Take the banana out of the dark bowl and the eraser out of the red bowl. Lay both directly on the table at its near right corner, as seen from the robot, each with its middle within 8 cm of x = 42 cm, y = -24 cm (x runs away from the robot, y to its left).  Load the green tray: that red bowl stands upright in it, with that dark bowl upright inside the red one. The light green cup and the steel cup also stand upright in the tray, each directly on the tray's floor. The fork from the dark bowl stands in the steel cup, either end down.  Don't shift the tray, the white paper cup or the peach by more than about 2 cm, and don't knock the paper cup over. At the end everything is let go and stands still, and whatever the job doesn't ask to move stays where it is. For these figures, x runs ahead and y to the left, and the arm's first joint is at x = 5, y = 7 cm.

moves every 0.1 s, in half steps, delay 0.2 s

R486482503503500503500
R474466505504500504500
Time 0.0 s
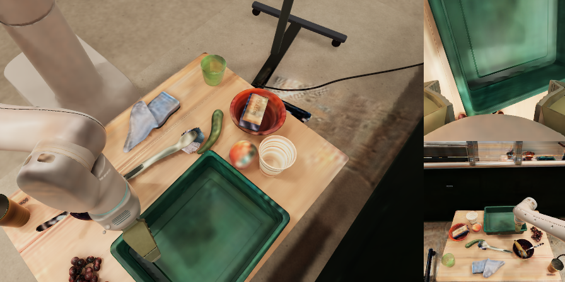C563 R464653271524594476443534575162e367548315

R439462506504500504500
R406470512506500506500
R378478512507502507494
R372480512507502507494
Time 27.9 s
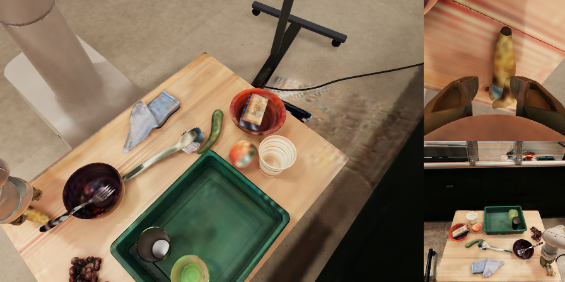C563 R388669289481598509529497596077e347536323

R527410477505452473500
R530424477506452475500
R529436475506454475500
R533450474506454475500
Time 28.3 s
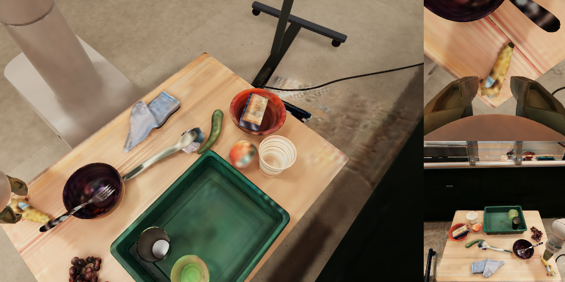C563 R394651286497599510490490599077e339531330

R535460472506452475500
R537476472508452473500
R539488471508452473500
R539504468509452475500
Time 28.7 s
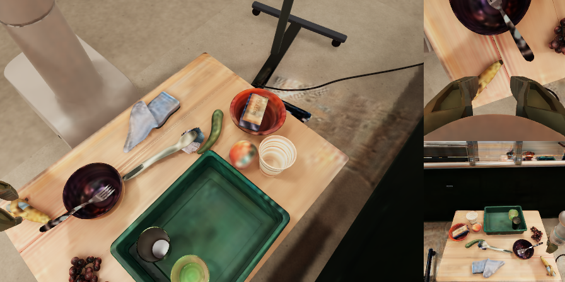C563 R401642281511598516453491588077e336534329

R546514467509452475500
R541536482509458478500
R537552498509462480500
R518538505504480490500
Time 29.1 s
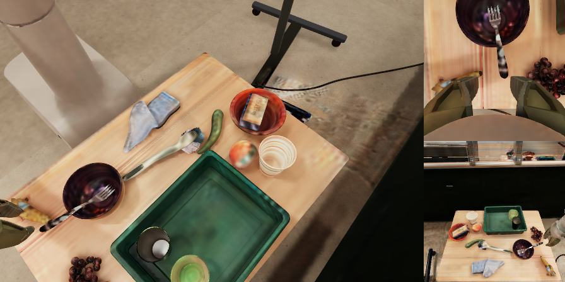C563 R409643275521594526425498566077e337542323

R508518503
R503504500
hold
hold
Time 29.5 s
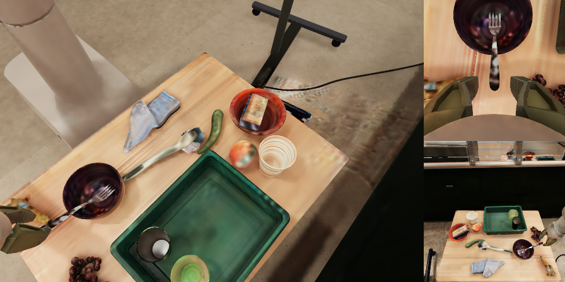C563 R411647275522593530419500559077e339548320

R506522506
R510540513
R510548519
R510544516
R508536514
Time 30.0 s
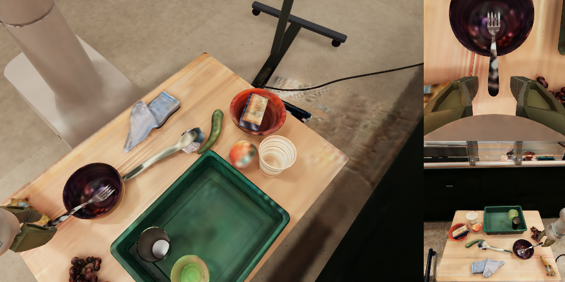C563 R413654277522593529419501559077e339550319

R508528511
R504516507503500500460
R504508504503500500460
R501502501500500500460
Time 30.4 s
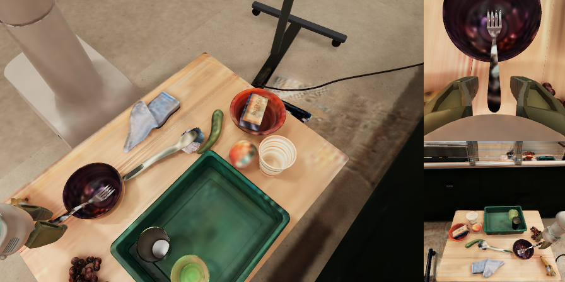C563 R414659279522593530419500559063e340552318

R500500500500500500460
R500500500500500500468
R500500500500500500482
R500500500500500500482
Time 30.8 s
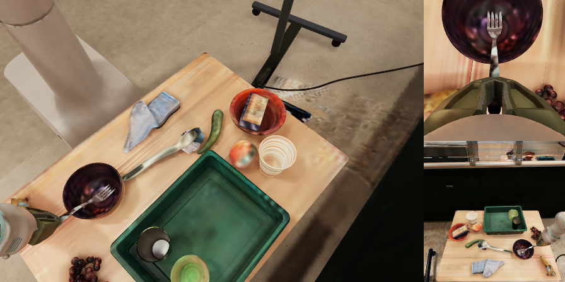C563 R414659279522593530419500559018e340552318

R500474500499500501482
R500450500497500503490
R511412495483498511490
R520390492470496518490
R546376484464494520490
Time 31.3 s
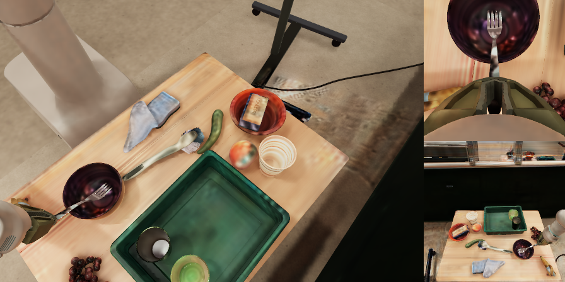C563 R413651279519595527420499560018e342546321

R563378479463494522490
R587392475463492522490
R600402474466492522490
R612416470468494519490
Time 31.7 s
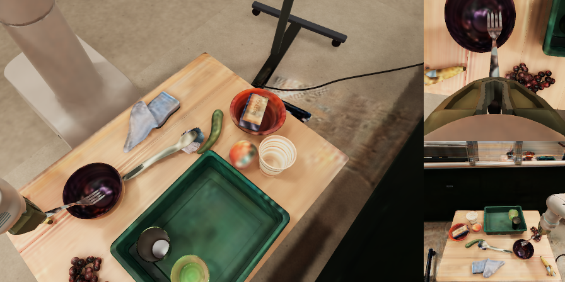C563 R423629274502600502419501558018e353532326

R622428469470494518490
R625438469471492519490
R629442470471492519490
R622456474474494516490e640498513
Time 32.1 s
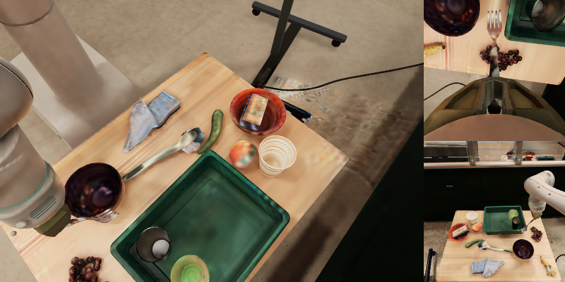C563 R443614266488597480417501556018e374527327

R615468478477494514490e635500520
R585492485477496514490
R557520493478496515490
R524522499490498510490
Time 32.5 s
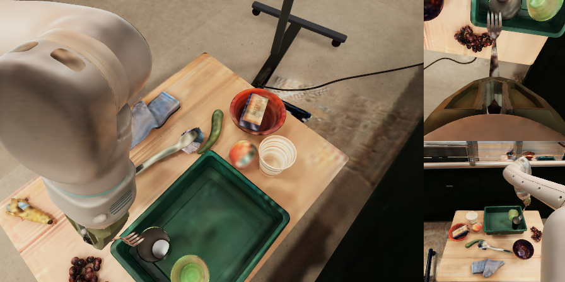C563 R463607261479590463416502554018e396527329

R508512503e520496509
Re508492509
R500496497
R501496499
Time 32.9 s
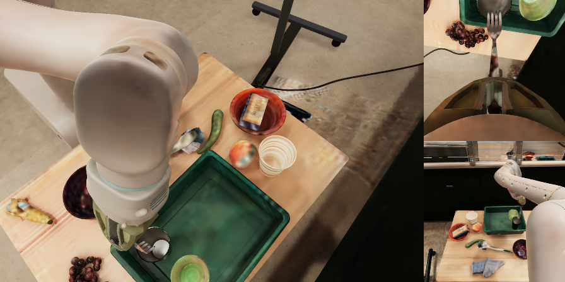C563 R466610260475588459415500553018e403529330

hold
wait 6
R500528500
R499554499504498499490
R494584497509500497490
